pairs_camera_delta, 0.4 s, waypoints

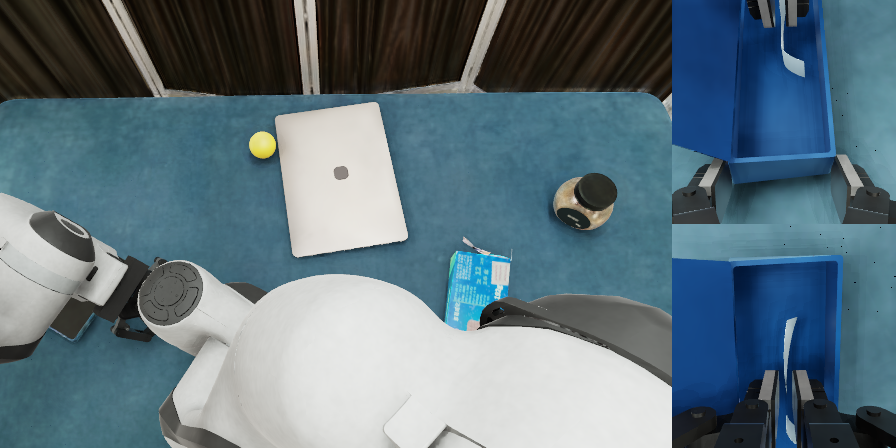R -168 193 815, 0 38 93, -45 83 -34, 9. L -264 155 847, 58 51 64, -46 85 -27, 49. Camera 866, -1 -38 -93

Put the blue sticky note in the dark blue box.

R: position x=+10 y=-38 z=-50 rotation rx=+2.9 ry=-4.9 rz=+2.0 grip=+40 | L: position x=+0 y=+0 z=+0 rotation rx=-0.2 ry=-0.2 rz=-0.3 grip=-40
